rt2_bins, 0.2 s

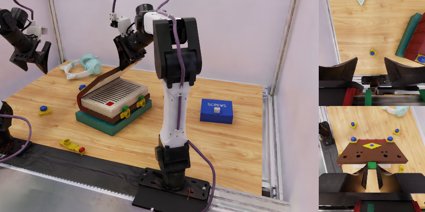R 292 -36 233, 23 76 -61, 96 -28 0, 26. L 257 327 186, 58 -1 -82, -1 -100 1, 89. Camera -556 -440 623, 81 26 -52, 30 -95 0

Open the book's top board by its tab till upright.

0 132 142 137 128 131 127 255 128 128 128 128 128 128 0
